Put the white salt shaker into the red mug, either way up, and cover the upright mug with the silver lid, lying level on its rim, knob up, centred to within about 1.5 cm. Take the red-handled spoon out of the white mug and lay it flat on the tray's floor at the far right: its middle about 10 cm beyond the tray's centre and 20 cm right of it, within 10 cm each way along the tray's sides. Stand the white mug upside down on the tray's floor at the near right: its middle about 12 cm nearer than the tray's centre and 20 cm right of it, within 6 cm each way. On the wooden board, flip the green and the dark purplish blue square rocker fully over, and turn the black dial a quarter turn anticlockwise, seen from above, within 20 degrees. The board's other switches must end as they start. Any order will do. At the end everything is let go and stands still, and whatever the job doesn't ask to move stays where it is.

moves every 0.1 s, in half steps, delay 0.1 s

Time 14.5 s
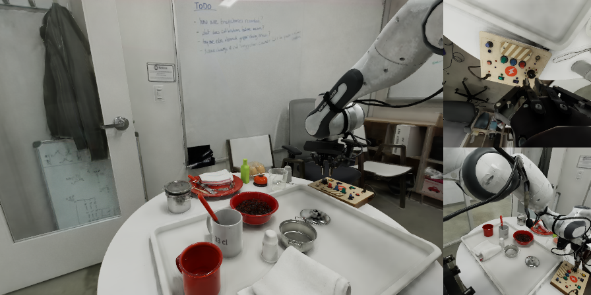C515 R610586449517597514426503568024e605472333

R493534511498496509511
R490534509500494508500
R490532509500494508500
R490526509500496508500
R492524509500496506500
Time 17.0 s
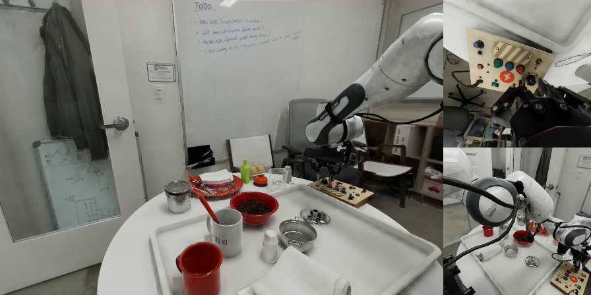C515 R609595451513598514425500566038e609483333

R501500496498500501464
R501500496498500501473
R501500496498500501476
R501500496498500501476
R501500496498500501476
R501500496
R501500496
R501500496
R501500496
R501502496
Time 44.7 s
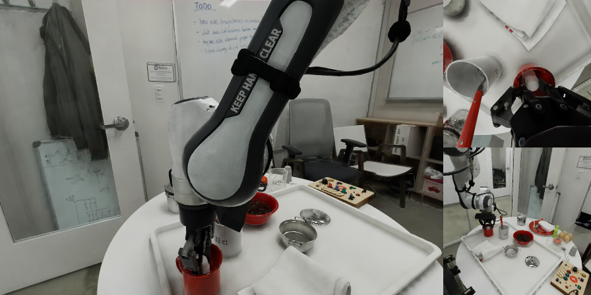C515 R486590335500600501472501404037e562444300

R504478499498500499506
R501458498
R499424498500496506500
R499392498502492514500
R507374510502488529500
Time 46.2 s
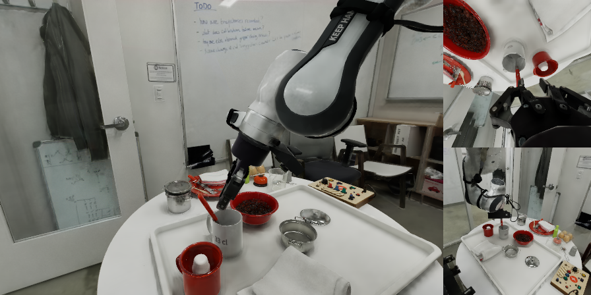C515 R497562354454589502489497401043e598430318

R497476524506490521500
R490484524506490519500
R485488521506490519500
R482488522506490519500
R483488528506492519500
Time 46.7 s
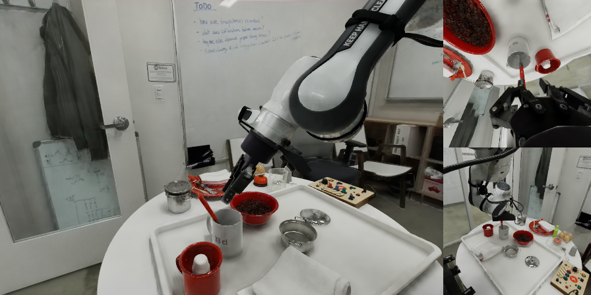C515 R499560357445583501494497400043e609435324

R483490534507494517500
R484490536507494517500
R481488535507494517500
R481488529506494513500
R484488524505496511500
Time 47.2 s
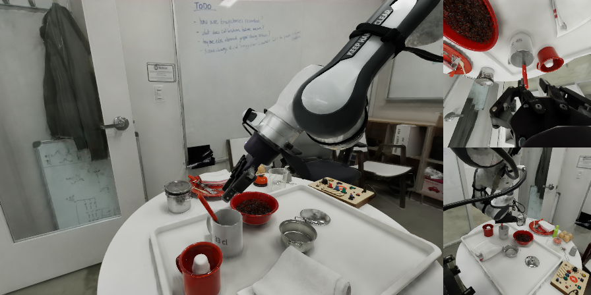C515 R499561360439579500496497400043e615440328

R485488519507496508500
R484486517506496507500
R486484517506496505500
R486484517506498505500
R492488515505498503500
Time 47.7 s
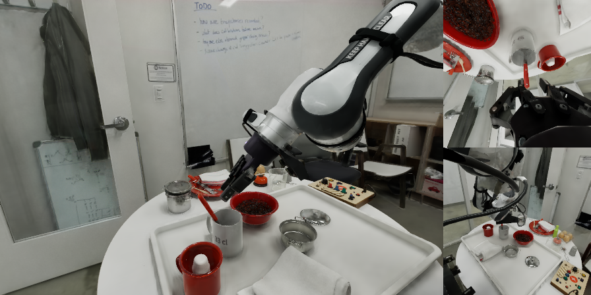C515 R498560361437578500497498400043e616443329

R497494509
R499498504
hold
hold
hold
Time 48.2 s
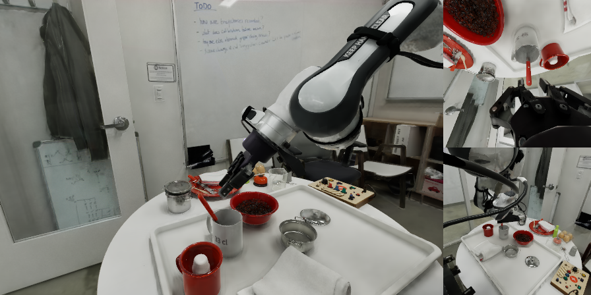C515 R497559363436577501498500400043e616443329

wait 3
R483518499500500500493
R470532498500498500493
R462544499500496500494
R467540501
R470542505
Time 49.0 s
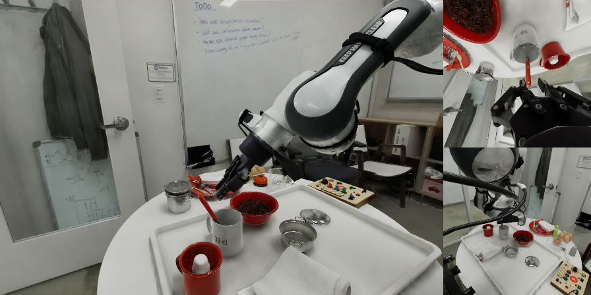C515 R494561362435576500499499400036e615446330

R475538507
R479536508
R481532508
R483530507
R485528506
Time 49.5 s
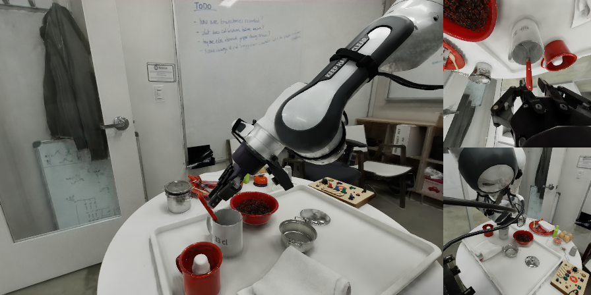C515 R490566362435576499500499400036e611451331

R485528506
R485526506
R489522505
R493518504
R497514505
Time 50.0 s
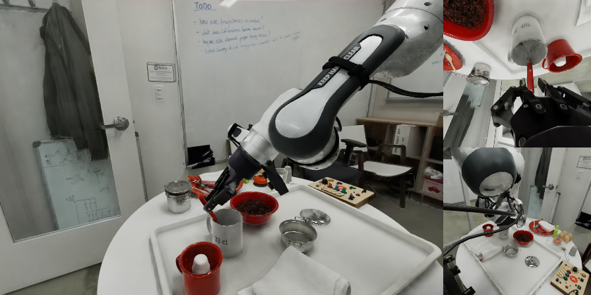C515 R487569362435576499500499400036e609454331

R499512504
R499510504
R499510504
R499508504
R499504502
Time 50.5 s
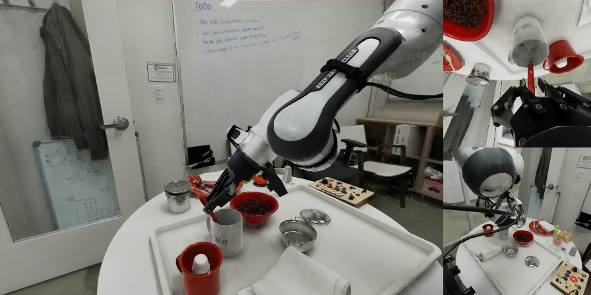C515 R487570362435576499500499400036e608455331

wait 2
R504498501
R504498501
R504498499
R504496499
R504496499
R504496499
R503496497
R503498497
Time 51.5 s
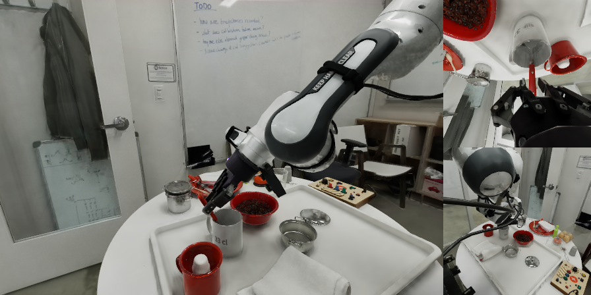C515 R487571363436577500500500400036e606455331

R503500495
R503500495
R503500495
R503500497
hold
hold
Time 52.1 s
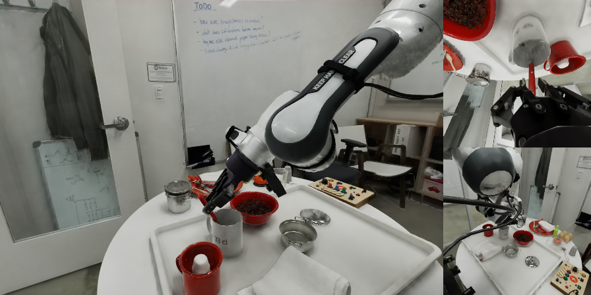C515 R487571363436577500500500400036e606454331

hold
hold
R500500500498500501464
R500500500498500501464
R500500500498500501466
R499500498498498501476
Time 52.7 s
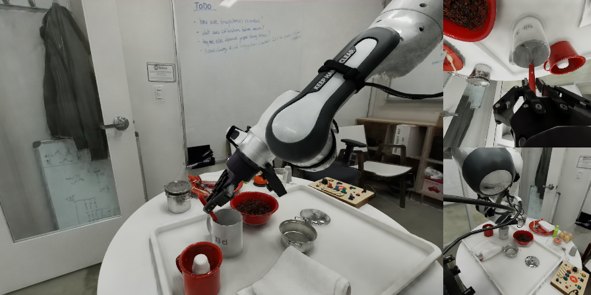C515 R487571363436577500500500400020e607454331

R497500497498498501484
R497500497500498500484
R497500497500498500484
hold
hold
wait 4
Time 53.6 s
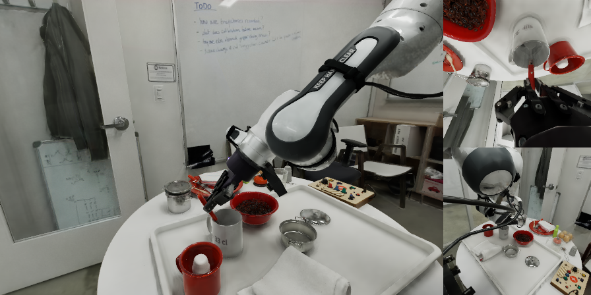C515 R487571362436577500500500400016e607454331

R498500501
R498498501
R496480501
R494460500
R490422501
R490390501
R492368502
R499360502
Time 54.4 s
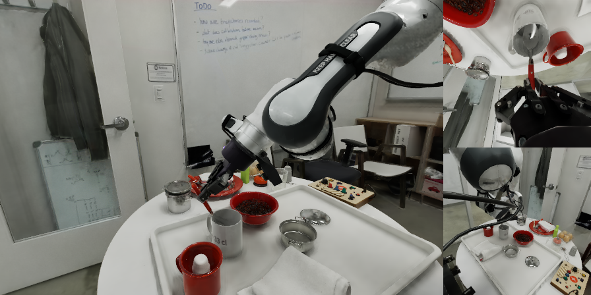C515 R483561362434575499502500400016e608450330

R504374501498504494490
R508392498498506494490
R535420513497506488490
R559440528497506482490
R562460534497508482490
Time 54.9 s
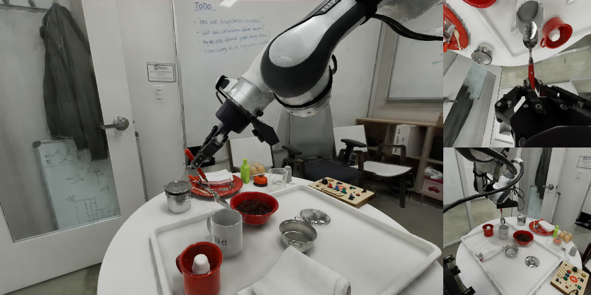C515 R482540363436577498503501400016e612436325

R571486543498508480490
R576508544499508477490
R579522547499508475490
R563520544500508479490
R563520550500508479490
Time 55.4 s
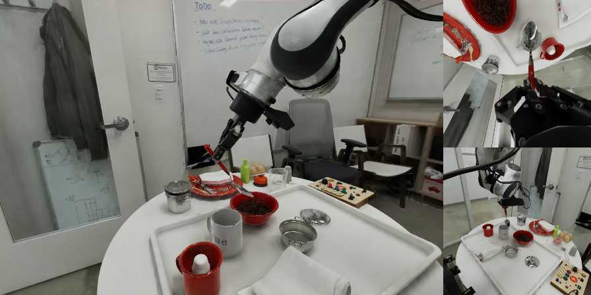C515 R495540369447585498503499400016e616430323

R565522556502506479490
R571526564501506477490
R557520558503504480490
R557522558504504480490
R558524560506502477490
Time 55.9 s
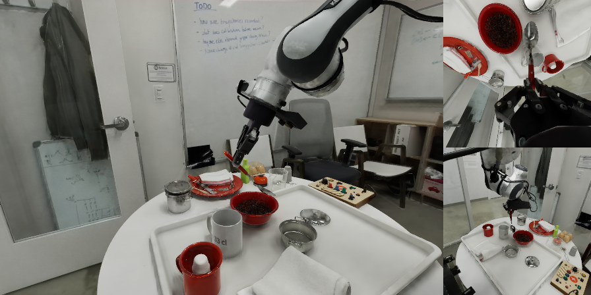C515 R508546376458591497500497400016e617429322

R565530564507500475490
R551522558506500479490
R553522559506500479490
R556524561506498477490
R565530564505498475490
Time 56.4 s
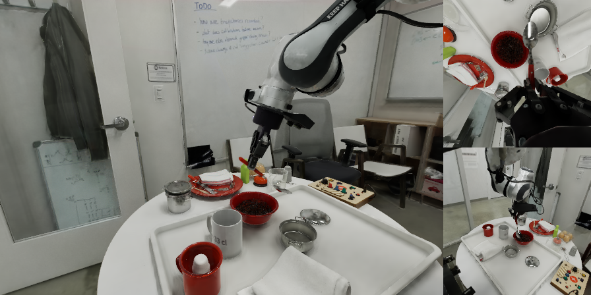C515 R519552384470595497499497400016e615430322

R550524556506498479490
R551526558504498480490
R553530559504498478490
R559536566503498476490
R544532558505498482490
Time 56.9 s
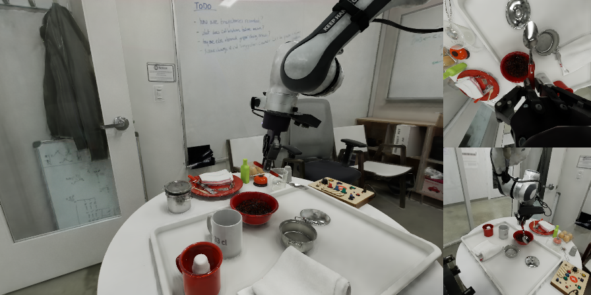C515 R532557392484599498498498400016e613431323

R542538558503498482490
R545544560503498482490
R553548566504498478490
R540542557503498482490
R538550558503498482490
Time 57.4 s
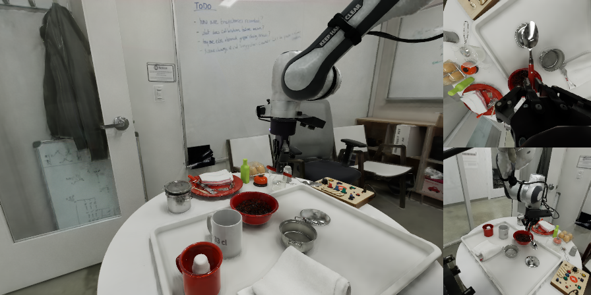C515 R544563399497600498498498400016e611434324

R538556558503498480490
R545566560502498479490
R532558553503498482490
R525570549503496482490
R519580544503496480490
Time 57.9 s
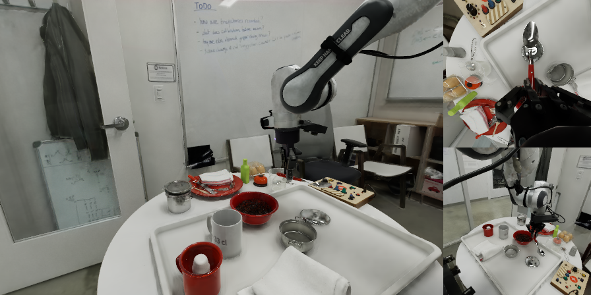C515 R555571406509600498497498400016e607442327

R519592544503496476490
R510578539503498482490
R500586534505498482490
R492584528505500482490
R491582526504500480490
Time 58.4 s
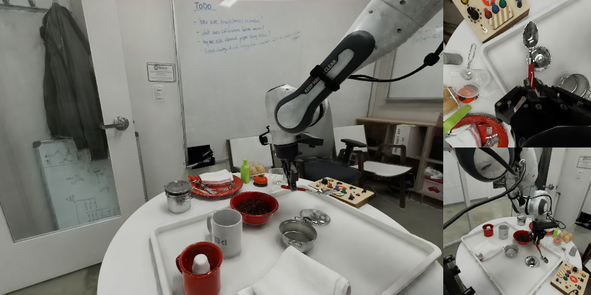C515 R560584409521598497499498400016e602453329

R488578522505502482490
R486558523507502488490
R486550523506502492490
R490542522507502494490
R492538521507502494490
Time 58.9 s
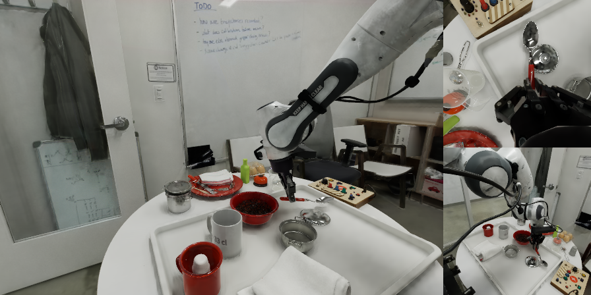C515 R560594410529596497499497400016e596464330

R491536517505502494490
R490536515505502494490
R488528514505502496490
R488528514506500498490
R489528514506500498490
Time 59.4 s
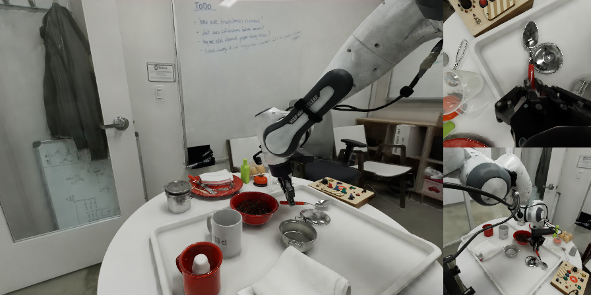C515 R560598411531595497498497400016e594469330

R491528513506500498490
R491526511506500498490
R489520512
R489516512
R489514512506500498490
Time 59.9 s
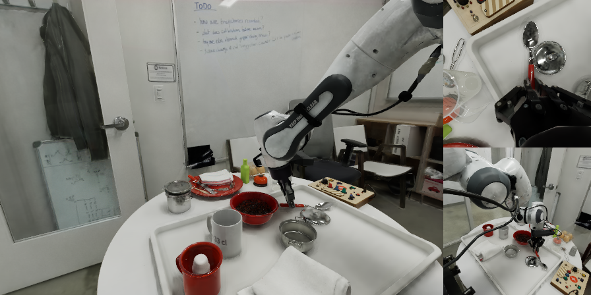C515 R560600411531595497498497400016e594472330

R489512512
R489514512
R490512509
R492510507
R495508504
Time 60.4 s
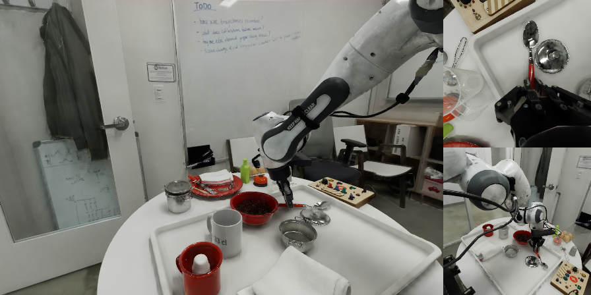C515 R559601412532595499498499400016e593473329

R499504502
hold
hold
hold
hold
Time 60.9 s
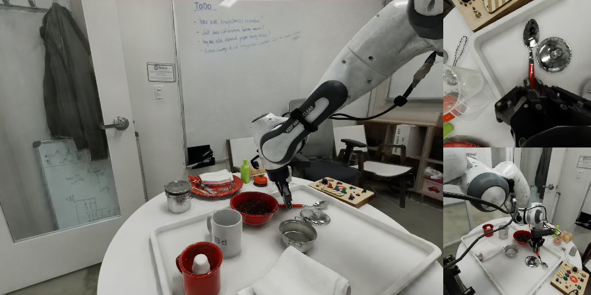C515 R558602412532595499498500400016e592475329

R501498498501500502527
R501496498501500502527
R501480498501500502527
R501466498501500502519
R509444489498494509511
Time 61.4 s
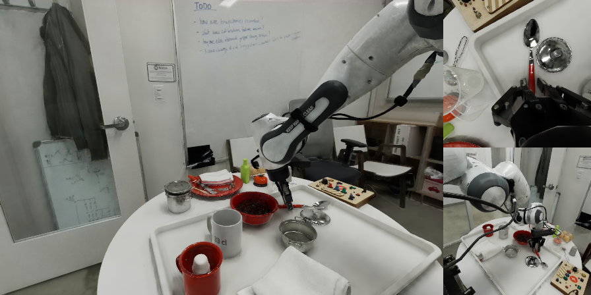C515 R559602413532595500498500400036e593474329

R518424478497486518500
R539418455495478525500
R558418435492472529500
R555432432492476523500
R556442421492476523500
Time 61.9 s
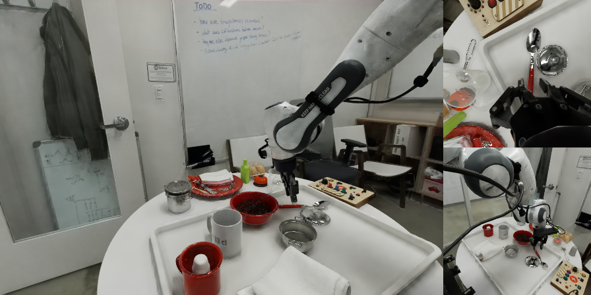C515 R563594413521598502504501400043e600461331

R547450419494476521500
R540458423494474521500
R532462432495478518500
R527470444496480516500
R521478452498482513500
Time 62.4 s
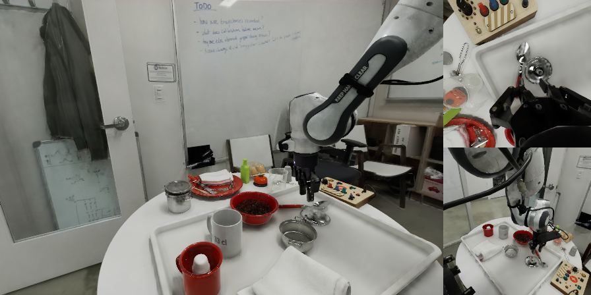C515 R571589405509600501513499401043e613448330

R517484459499484511500
R513488465498484509500
R511488467498486509500
R510488472498486509500
R511488474500486508500
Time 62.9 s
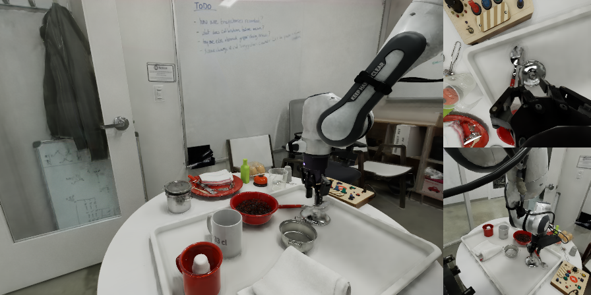C515 R574590400503600500518499402043e619445330

R510486476500488506500
R505484482501490504500
R502480485501490504500
R498478486501492502500
R498478488501492502500
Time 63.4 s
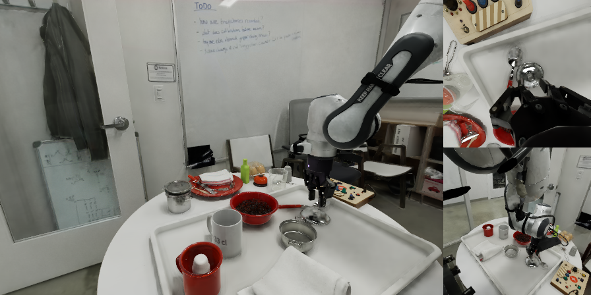C515 R576591399501600499520499402043e621445330

R498478488501492502500
R501480489501494502500
R502486491
R503494495
hold
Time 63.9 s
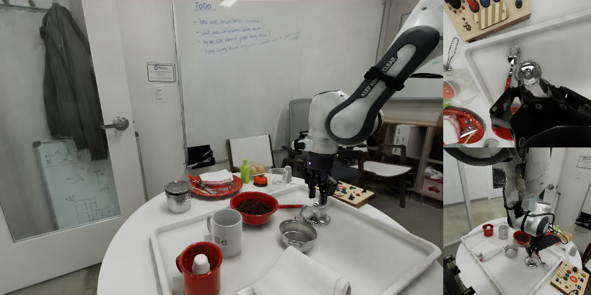C515 R576588397500600500523500403043e622442329

hold
R499504502
R497504503
R497504505
R497504505
R497504505
R497504505
R497504505
R497504505
R497504505
R499504502
R499504502
R498504501
R498504501
hold
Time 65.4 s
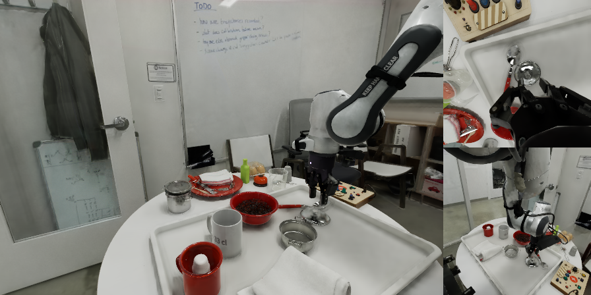C515 R576588397500600500524500403043e622442329

hold
hold
hold
hold
R500516500500500500489
R501532502500500500489
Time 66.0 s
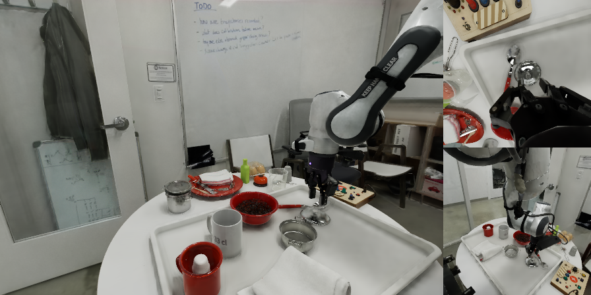C515 R576589397500600500524500403042e622443329

R499542502500500500491
R502544506
R504540507
R505534509
R507528508
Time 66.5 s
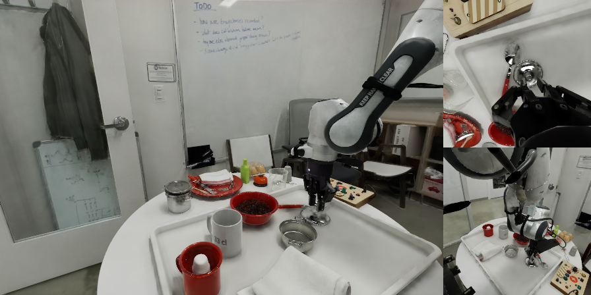C515 R575594396499600499523499403031e621447331

R507524508
R506522507
R506522507
R506518507
R508514506
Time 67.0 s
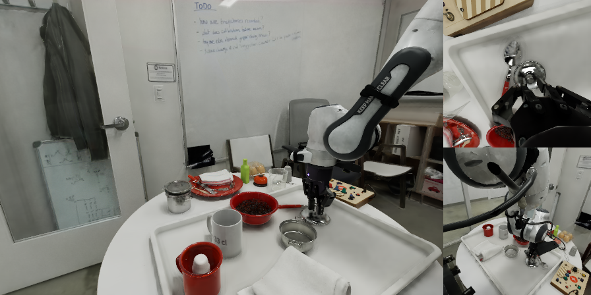C515 R575598397499600499523499403031e621450332

R508508506
R508504506
R507502504
R507502504
R507502502
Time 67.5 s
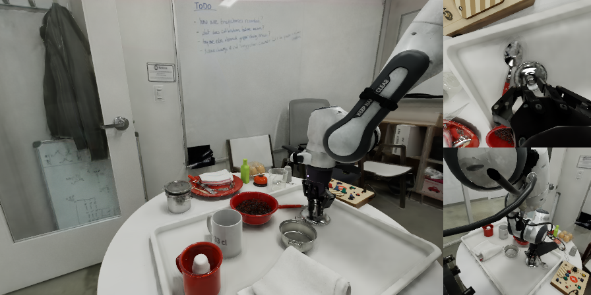C515 R575599397499600499524499403031e621451332

R504502501
hold
hold
hold
hold
R502500499500500500468
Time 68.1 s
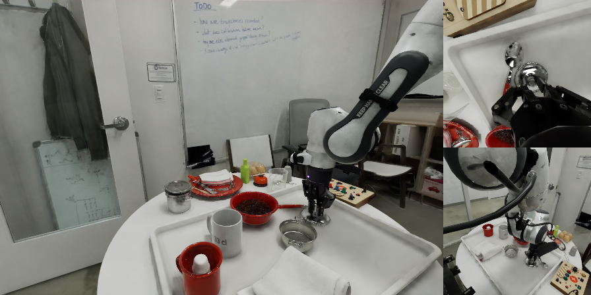C515 R575600398500600500524500403032e620451332

R502500499500500500468
R502500499500500500470
R501502498500500500480
R501502496500500500483
R501502496500500500483
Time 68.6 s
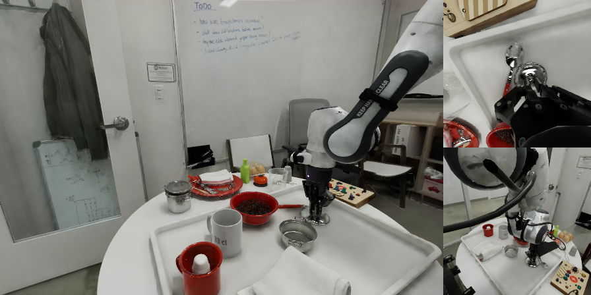C515 R575599398500600500524500403017e620451332

R501502496500500500483
R501502496
R501502496
R501502496
R501502496
R501502496
R501502496
R501500496
R501498496
R502484485
R502468472
R501436454500492500490
R501404439499482498490
R499364440499468498490
R496336445498458499490
R501364456498464499490
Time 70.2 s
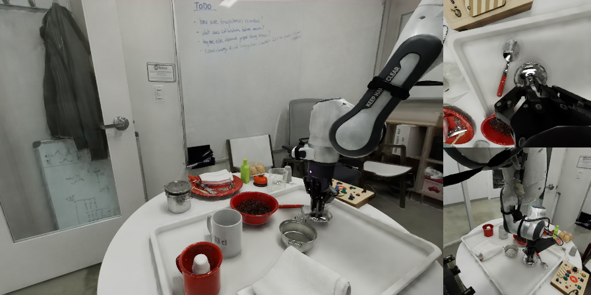C515 R574591393499600501532502405017e620443329

R489394449495464497490
R469424438495464497490
R446442432493462498490
R431454431493460498490
R428458434494460495490
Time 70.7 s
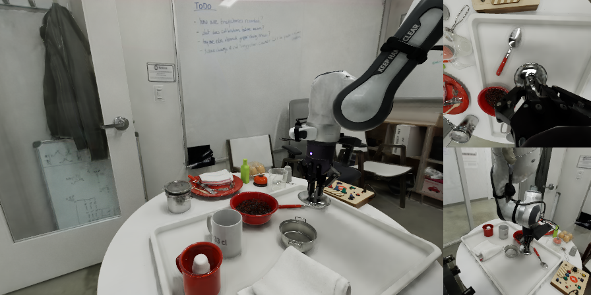C515 R567576386498600502551503414017e621431323

R427462436496460495490
R427466438498458494490
R427470438498458494490
R428470442498458494490
R428472442498458494490
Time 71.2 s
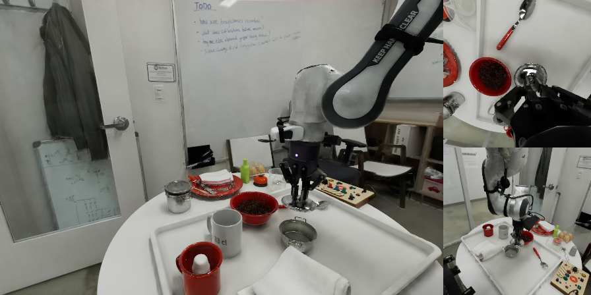C515 R551574376497600501569502427017e616429322

R429472444498458494490
R430474446498460494490
R428474446498460494490
R426476447498460494490
R424478449498458494490
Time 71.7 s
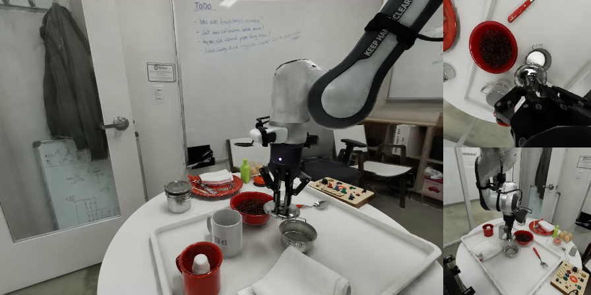C515 R536572366498600500583502445017e609429320

R421478453499458496490
R418480456499458496490
R417482458499460496490
R414486457499460496490
R412488457499460496490
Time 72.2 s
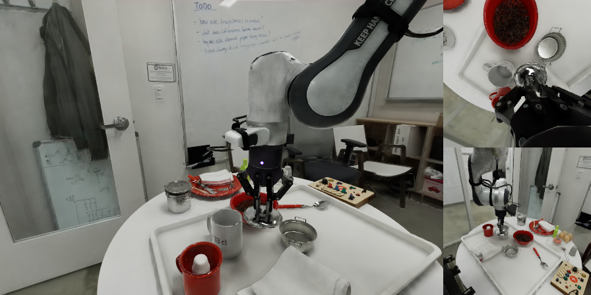C515 R521570355499600501594502465017e602429319

R417488460497462497490
R438490473497470497490
R446490481497474497490
R454490487497476497490
R459488487497478497490
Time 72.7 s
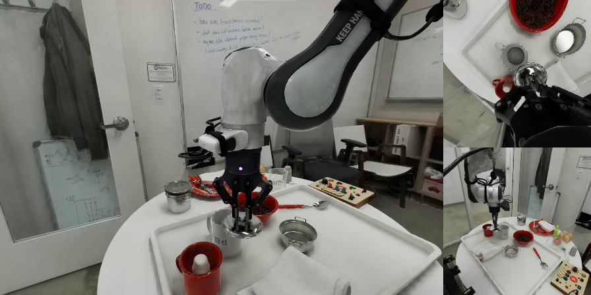C515 R508570348499600501598501483017e595431318

R461488487497480497490
R465488487497482497490
R470488490498484499490
R472488492498486499490
R477488492497488497490
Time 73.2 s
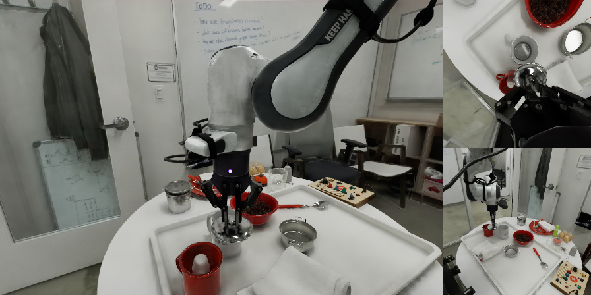C515 R503570345499600501600501491017e592433318

R477488492497488497490
R477486492497488497490
R482486495497490497490
R487486498497492497490
R490488501497492497490
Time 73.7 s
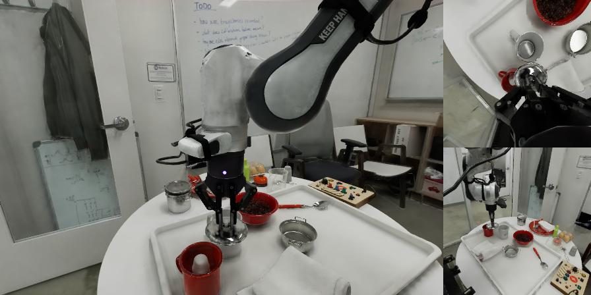C515 R500570343499600501600501495017e590434318

R492488502497494497490
R494488502497494497490
R494488502
R496492499
R499496498
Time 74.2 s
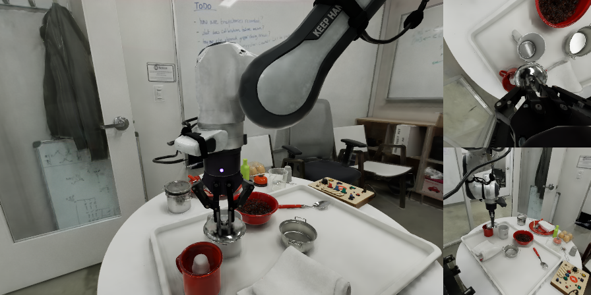C515 R499568344501600501600500498017e590434318

hold
R503502497
hold
hold
R499498496
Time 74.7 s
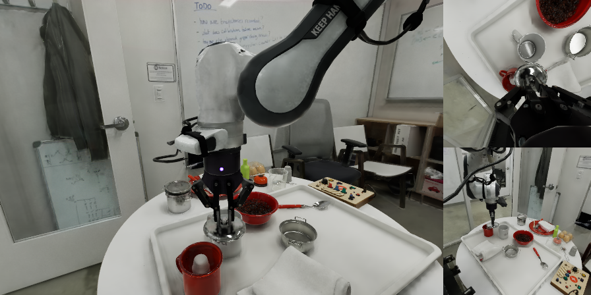C515 R499568344501600500600499498017e590435318

R499496498
hold
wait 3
R476504484
R453510468
R439514458
